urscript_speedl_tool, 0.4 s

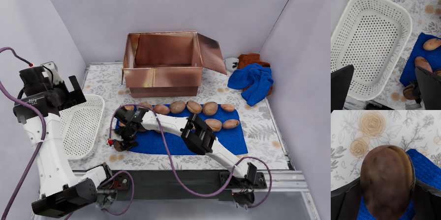R -228 825 299, -58 72 -38, -62 -9 78, 63. L -388 548 374, -29 68 68, 92 0 39, 92. Camera 852, -2 86 51, 100 2 0

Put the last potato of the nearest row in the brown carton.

speedl(in_tool([0.037, 0.019, -0.101, -0.18, 0.04, 0.22]), a=5) # right
rq_move(194) # right
speedl(in_tool([0.000, 0.000, 0.000, 0.00, 0.00, 0.00]), a=5) # left
rq_move(0) # left
